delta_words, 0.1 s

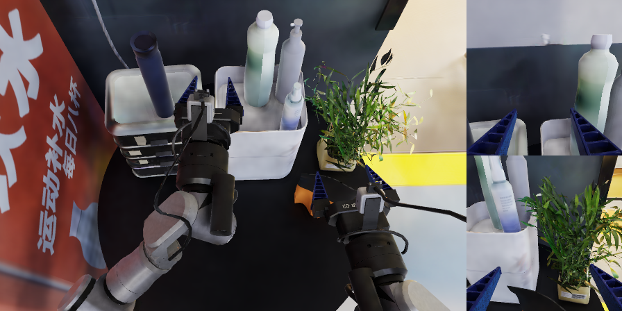R 226 761 283, -14 21 97, 99 0 14, 103. L -43 651 435, 6 0 100, 100 -1 -6, 64. Camera 1059, 0 92 39, 100 0 0

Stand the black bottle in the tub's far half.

R right 0 tipaway 0 L left 41 up 29 near 31 tipnear 2 ccw 10 tipright 1 close 1
